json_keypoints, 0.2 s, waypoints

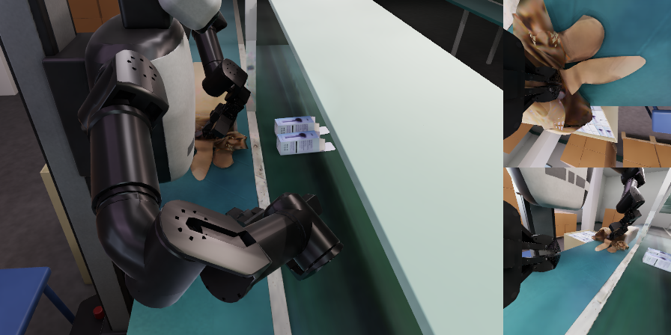R 175 -121 170, -42 78 -47, 39 -31 -87, 3. L 94 443 72, -51 37 -78, -79 16 59, 1. Camera 181 -809 818, 6 81 -58, 100 -7 0
{"right": {"points": [225.6, -214.6, 226.0, 170.5, -117.8, 179.7, 179.7, -125.1, 159.4]}, "left": {"points": [154.9, 398.4, 165.4, 85.6, 445.0, 78.6, 102.4, 441.7, 66.0]}}

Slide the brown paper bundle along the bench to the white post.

{"right": {"points": [225.6, -214.5, 226.0, 170.6, -117.7, 179.6, 179.8, -125.0, 159.4]}, "left": {"points": [157.1, 412.0, 165.9, 86.3, 460.8, 81.3, 105.2, 457.9, 67.2]}}
